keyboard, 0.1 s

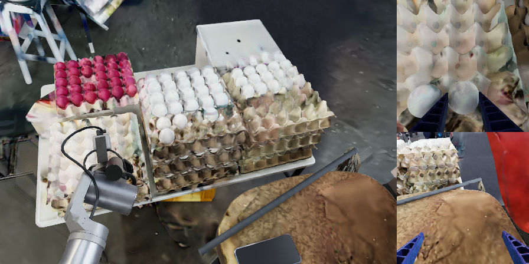R 564 681 141, -14 29 95, 99 3 14, 103. L -213 803 456, -19 70 68, 97 1 26, 41. Camera 953, 5 80 59, 100 -6 0

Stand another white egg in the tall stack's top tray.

L> x13
